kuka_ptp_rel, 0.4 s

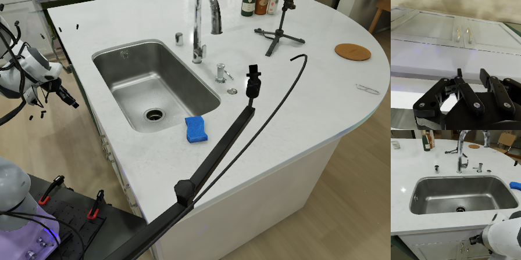R joints -5 5 31 -138 -45 146 95, 489 189 798, 31 -23 -92, 55 84 -3, 40. Camera -184 -617 1522, 67 24 -70, 34 -94 0

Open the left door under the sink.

PTP_REL {A1 2.03, A2 8.38, A3 -2.11, A4 3.08, A5 -13.28, A6 -0.62, A7 12.36}
GRIP(39.4)
